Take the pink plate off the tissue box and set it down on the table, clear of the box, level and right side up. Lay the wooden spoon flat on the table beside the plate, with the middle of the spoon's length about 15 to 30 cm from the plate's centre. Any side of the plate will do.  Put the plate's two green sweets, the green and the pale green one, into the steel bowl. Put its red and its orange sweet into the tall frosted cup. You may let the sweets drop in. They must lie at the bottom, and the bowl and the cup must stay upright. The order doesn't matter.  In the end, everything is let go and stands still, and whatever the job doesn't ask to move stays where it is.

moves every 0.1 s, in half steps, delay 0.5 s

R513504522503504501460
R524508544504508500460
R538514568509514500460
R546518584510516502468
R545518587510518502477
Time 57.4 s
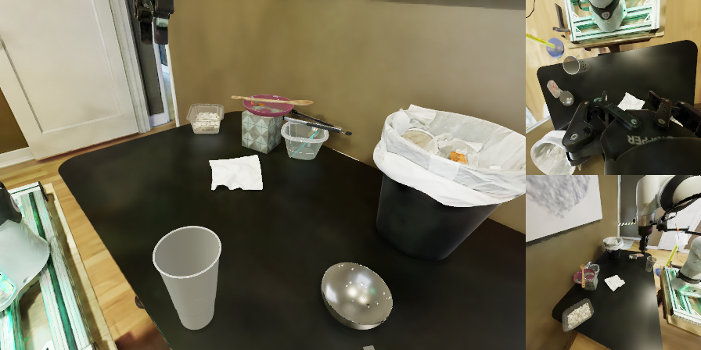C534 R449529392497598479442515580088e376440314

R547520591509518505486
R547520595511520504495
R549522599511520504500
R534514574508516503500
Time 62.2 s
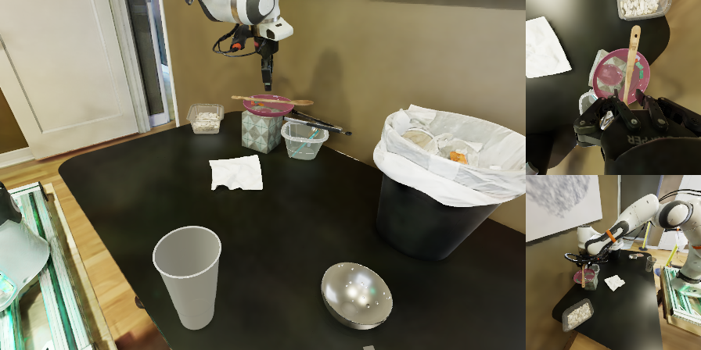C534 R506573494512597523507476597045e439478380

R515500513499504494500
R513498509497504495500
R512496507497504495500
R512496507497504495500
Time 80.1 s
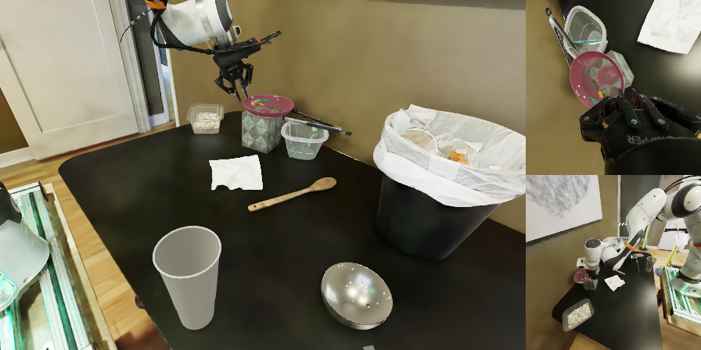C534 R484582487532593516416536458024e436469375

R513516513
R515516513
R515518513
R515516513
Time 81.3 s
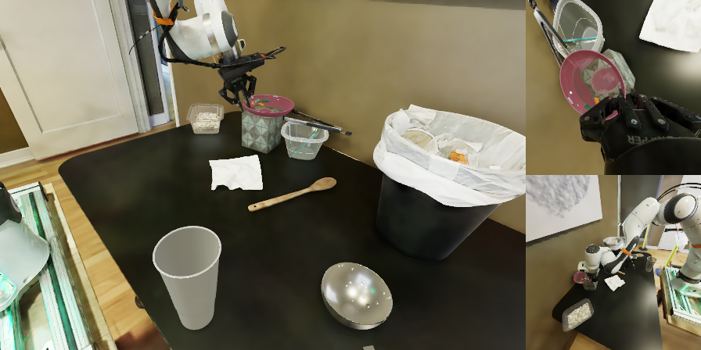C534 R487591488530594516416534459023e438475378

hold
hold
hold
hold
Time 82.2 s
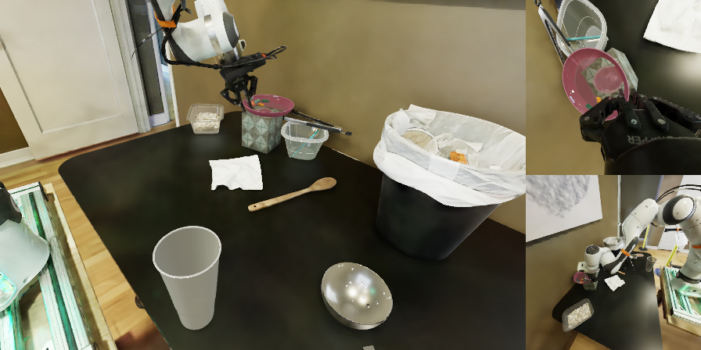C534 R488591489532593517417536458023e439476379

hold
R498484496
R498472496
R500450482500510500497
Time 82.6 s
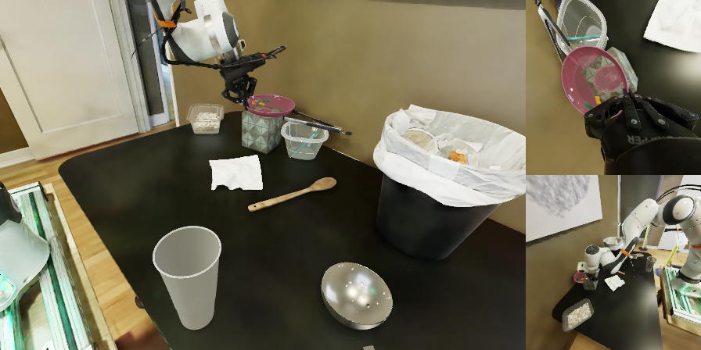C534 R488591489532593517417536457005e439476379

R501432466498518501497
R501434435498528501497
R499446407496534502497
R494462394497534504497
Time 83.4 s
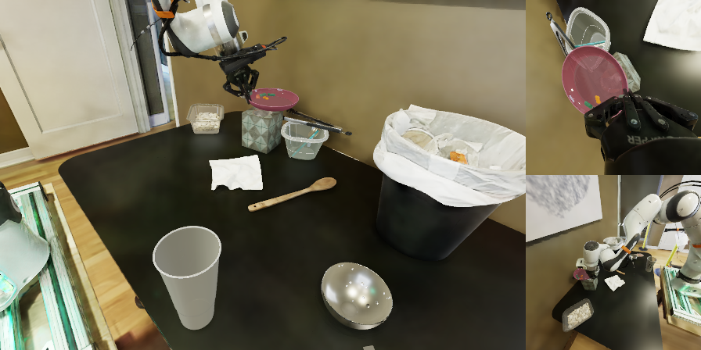C534 R490584488535593515414538465004e437472377

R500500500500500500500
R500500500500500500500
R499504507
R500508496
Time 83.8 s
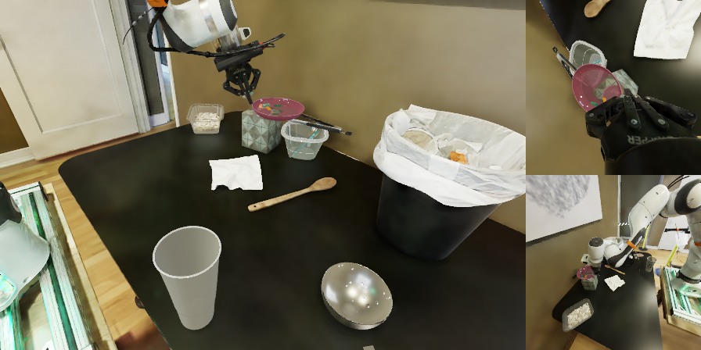C534 R492581475537593509410538480001e434465372

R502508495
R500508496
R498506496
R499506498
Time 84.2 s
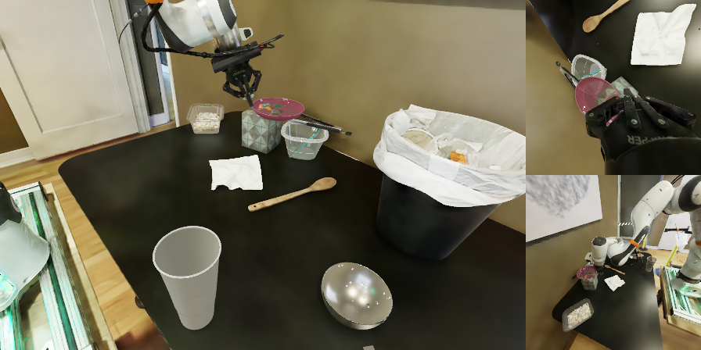C534 R492581470538592507409538486001e433462370

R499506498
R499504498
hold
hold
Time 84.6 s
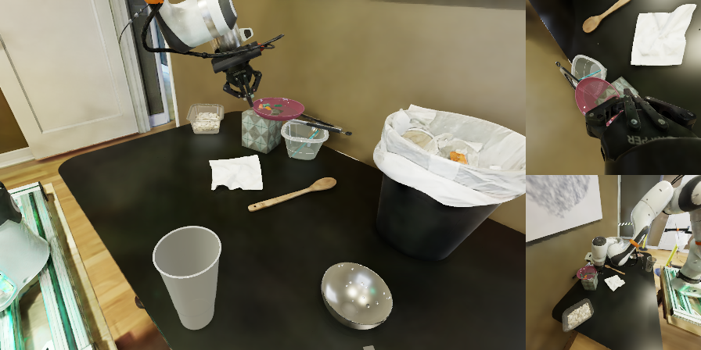C534 R493581470538592507409538486001e433462370

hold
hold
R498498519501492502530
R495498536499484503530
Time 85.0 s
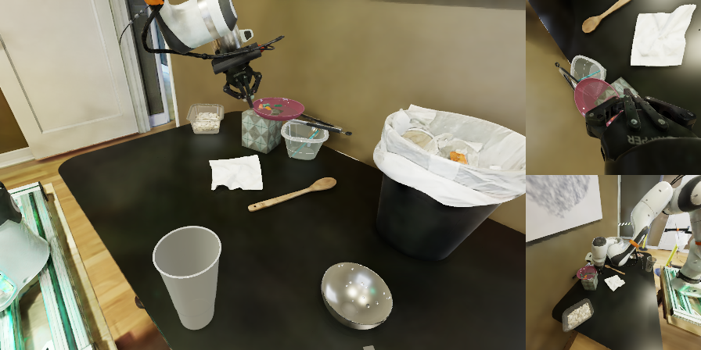C534 R493582469538592506409538486001e433462370

R497498535499484503527
R495500540500484504519
R494502541500484504510
R494502543500484504500
R495502540500484504500
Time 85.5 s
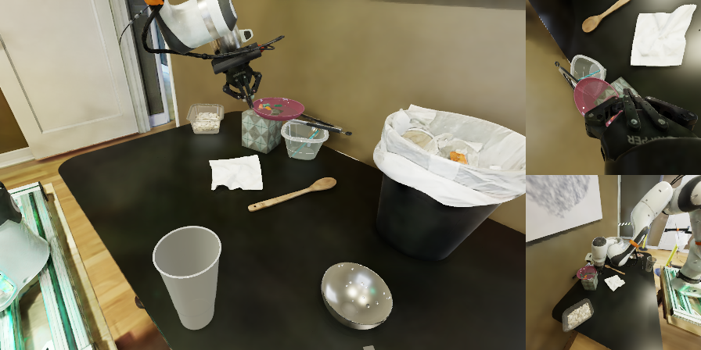C534 R492582470538592507409538484008e433463370

R497502535501486506500
R497500530501488506500
R498500528500490504500
R497500526500490504500
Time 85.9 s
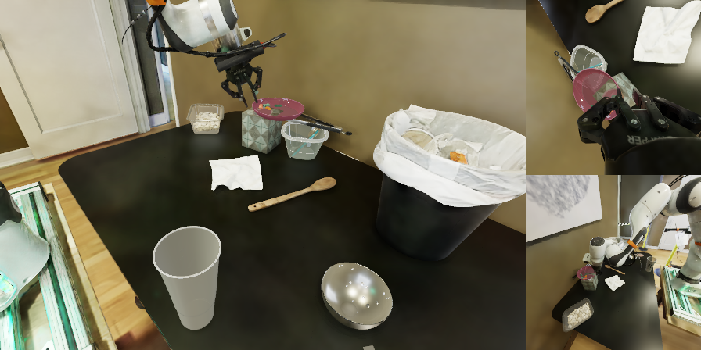C534 R492581475537592509411538477031e434464372

R496500524500490504500
R497500517500494504500
R499500512500496504500
R499500507
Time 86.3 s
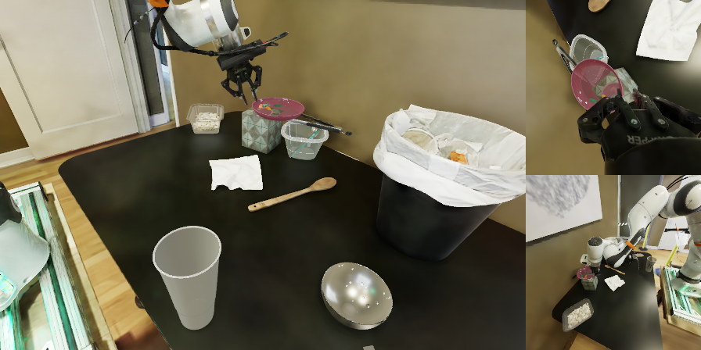C534 R492581479536593511412537471031e435466373

R500500504
R497498504
R497498504
hold
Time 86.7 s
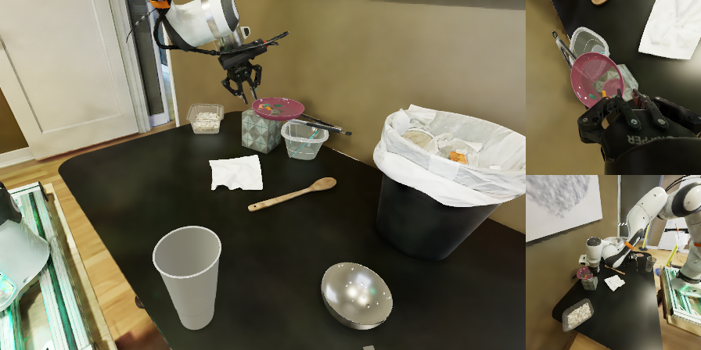C534 R491581482535593513413537467031e435467374

hold
hold
hold
hold
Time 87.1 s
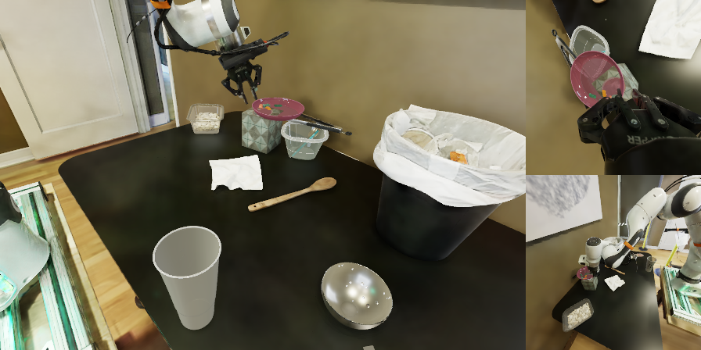C534 R491581482534593513413537467031e436468374

hold
hold
hold
hold
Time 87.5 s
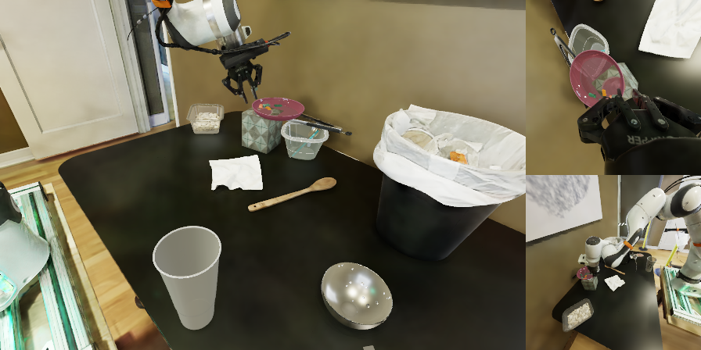C534 R491581483533593513413536467031e437468374

R507516501500500500493
R512530505500500500493
R514538506500500500495
R518540509
R521534510
R518522509
R518518509
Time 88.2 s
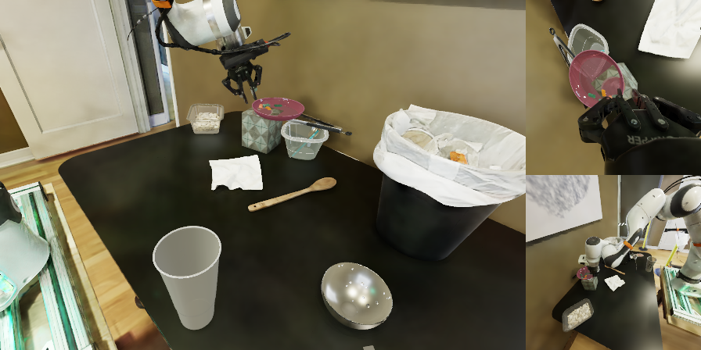C534 R491582483533594513413535466026e437469374

R516514510504498494500
R516516510504498494500
R517518512504498494500
R517516512504498494500
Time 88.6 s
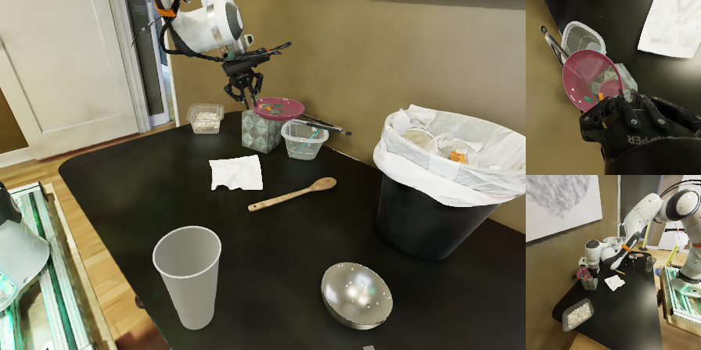C534 R492587483531594512412533467024e439472376

R514510511504496494500
R512506512503496492500
R512502510503496492500
R512500510503496492500
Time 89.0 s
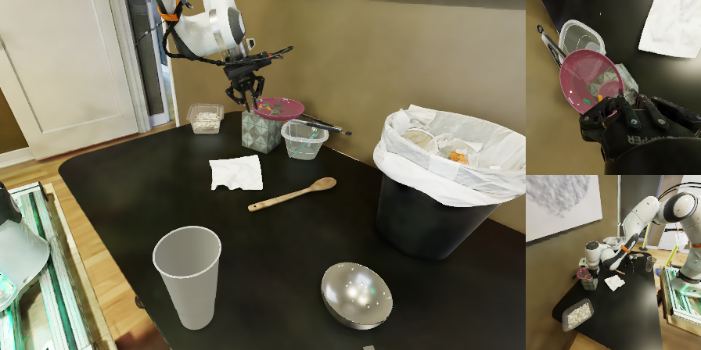C534 R493590483530595511411532467024e440474376

R509498509503496492500
R508500507504498494500
R504500504
hold
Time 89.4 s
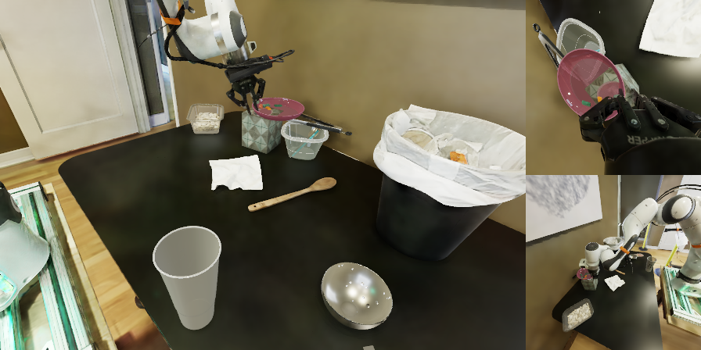C534 R494592483530595511411532468024e440475377

hold
hold
hold
hold
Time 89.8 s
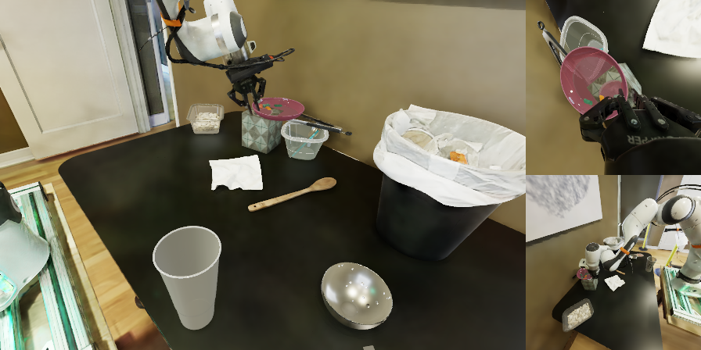C534 R495591484532594513413535466024e440475377

hold
R499502498500500500477
R499502498500500500477
R499502498500500500479
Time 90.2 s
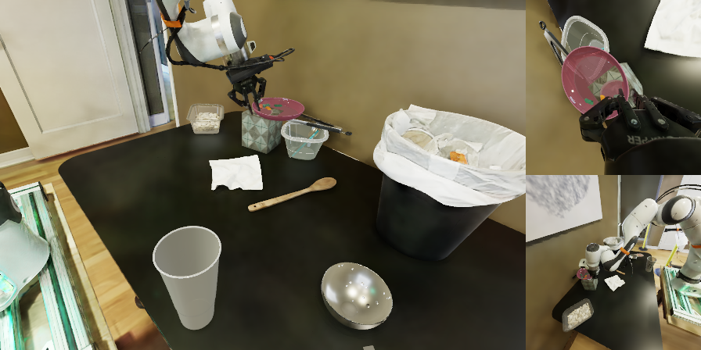C534 R495591484533593513413536466024e440475378

R499502498500500500489
hold
hold
R496494497
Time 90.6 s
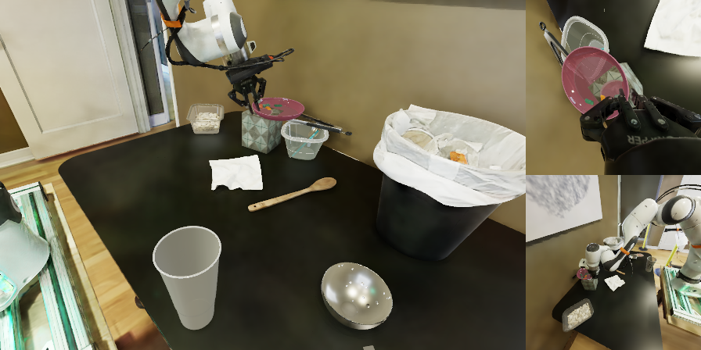C534 R495591484533593514413536467017e440475378

R496486497
R496474497
R496462497
R496462497
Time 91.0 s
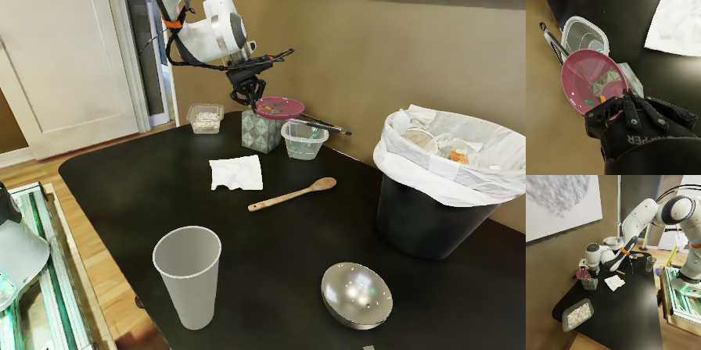C534 R495591485533593514413536467004e440475378

R496466496
R493476495
R491482491
R490488489
R493492490
R496494491
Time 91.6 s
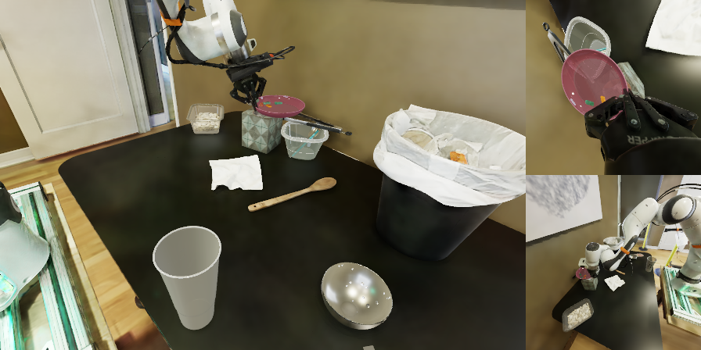C534 R496589485534593514413537467004e440475377

R499498494
R500500496
R502502499
hold
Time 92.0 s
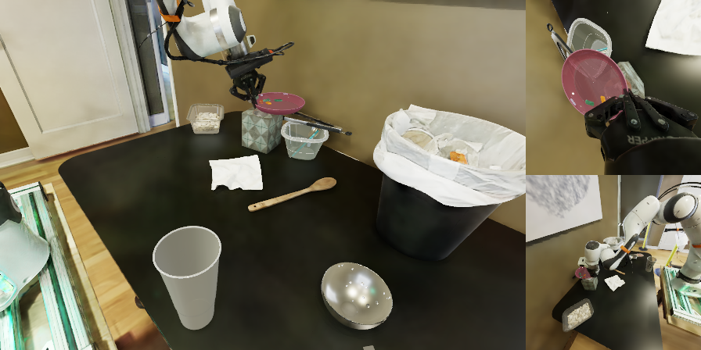C534 R495587485534593514413537468004e439474377

hold
hold
hold
hold
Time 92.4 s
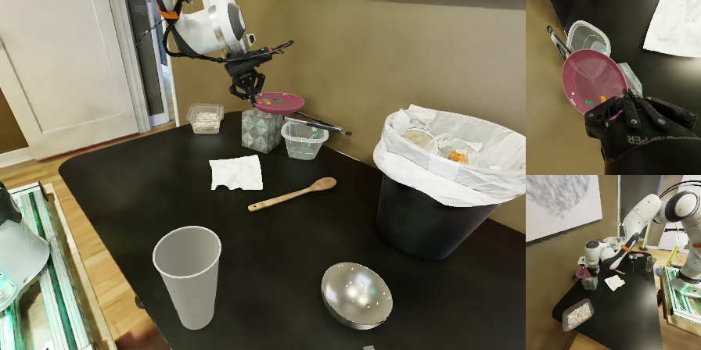C534 R495586484533593513413536467004e439473376

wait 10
R503494487500506500497
R504486476500510500497
R504476449500520500497
R502466423500530500497
R501466397497536499497
R498468383496538497497
R494472380496538497497
R494482378498538496497
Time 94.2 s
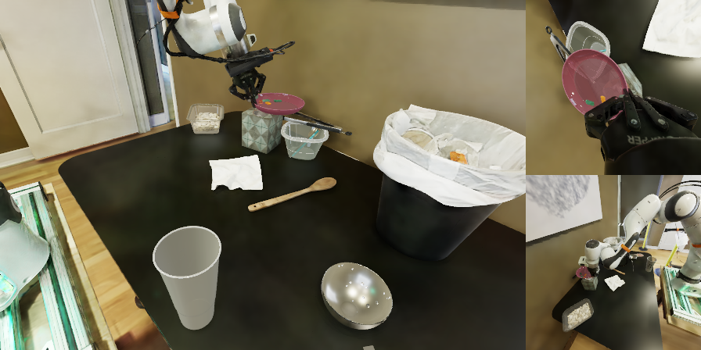C534 R495586483533594513412535468004e439472375

R493490377499538498497
R494498374499540498497
R493496403499530498497
R492500406501530497497
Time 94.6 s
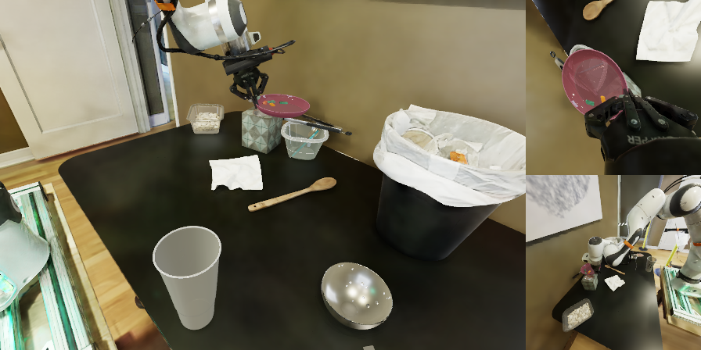C534 R497584473534594508408534482004e437467372

R492506406503532496497
R493512396503536496497
R494506416503528496497
R496508415503528496497
